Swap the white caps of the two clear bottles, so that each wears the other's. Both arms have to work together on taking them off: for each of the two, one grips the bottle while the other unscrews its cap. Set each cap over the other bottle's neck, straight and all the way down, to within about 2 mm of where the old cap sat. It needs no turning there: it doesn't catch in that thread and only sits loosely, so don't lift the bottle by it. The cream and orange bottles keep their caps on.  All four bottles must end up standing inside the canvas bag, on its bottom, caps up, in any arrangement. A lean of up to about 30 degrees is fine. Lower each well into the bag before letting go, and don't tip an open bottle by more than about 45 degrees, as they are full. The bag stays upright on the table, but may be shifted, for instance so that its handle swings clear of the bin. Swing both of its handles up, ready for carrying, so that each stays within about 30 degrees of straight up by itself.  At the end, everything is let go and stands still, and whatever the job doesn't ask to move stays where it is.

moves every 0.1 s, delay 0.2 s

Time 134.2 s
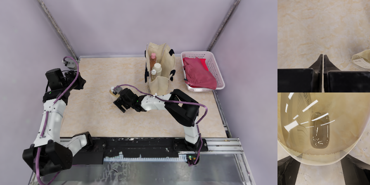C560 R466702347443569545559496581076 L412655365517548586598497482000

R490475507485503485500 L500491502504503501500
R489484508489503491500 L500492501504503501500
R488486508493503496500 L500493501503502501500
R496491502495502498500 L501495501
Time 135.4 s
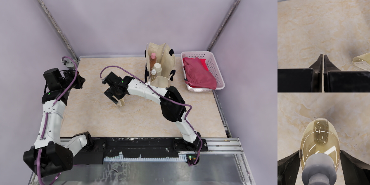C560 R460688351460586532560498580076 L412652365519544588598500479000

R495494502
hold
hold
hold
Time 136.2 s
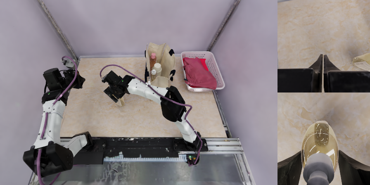C560 R459687352458585533561499579058 L412652365519544588598500479000

R500501501500500500460
R499500501501500500460
hold
hold
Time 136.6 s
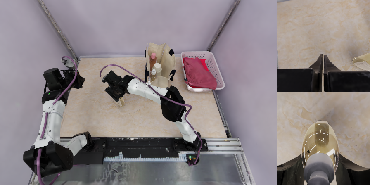C560 R459687352458585533561499579049 L412652366519544588598500479000

R507494497498500497490
R514488493496501493490
R515469496498502495490
R515452498500504498490
R525431500503506502490
R530413504507509506490
R540402506510511508490
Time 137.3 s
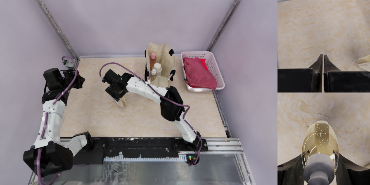C560 R461684350464589529561499579049 L412652366519544588598500479000

R548388505512512509490
R544372512517515515490
R539364519522517519490
R541373520524521520490
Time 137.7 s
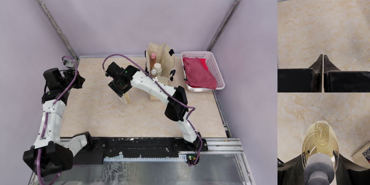C560 R470669351467588533567498574049 L412652365519544588598500479000

R547385517525524518490
R556401508523526514490
R561407502522526513490
R558407501523524515490
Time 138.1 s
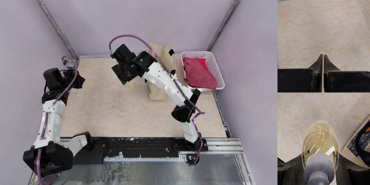C560 R479642357463577552579496562049 L412652365519544588598500479000

R555406501523522517490
R558417508521521515490
R563429516517521513490
R573446526513523510490
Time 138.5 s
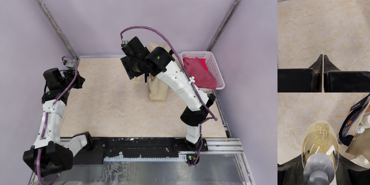C560 R491626356469568567588494547049 L412652365519544588598500479000

R580457530511524507490
R583463530510524505490
R582464527509523504490
R573465524510520504490
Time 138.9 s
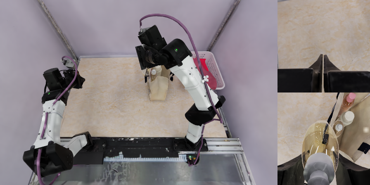C560 R509620365481565573596496529049 L412652365519544588598500479000

R564465522511518504490
R544464518512513505490
R529464515513509505490
R513467509513504505490
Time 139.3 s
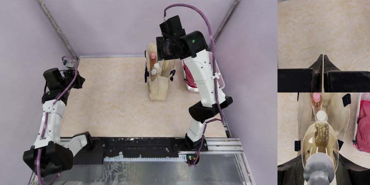C560 R532618374498566575600495507049 L412652365519544588598500479000

R505473506511502504490
R502476504510501503490
R501475504510501503490
R502475504511501503490
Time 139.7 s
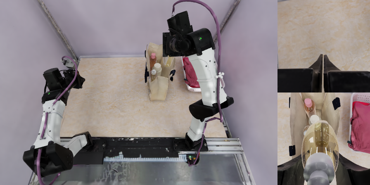C560 R537616376501564577600497502049 L412652365519544588598500479000

R502474504511501503490
R503475503511501503490
R503475502510501503490
R504477501509501502490
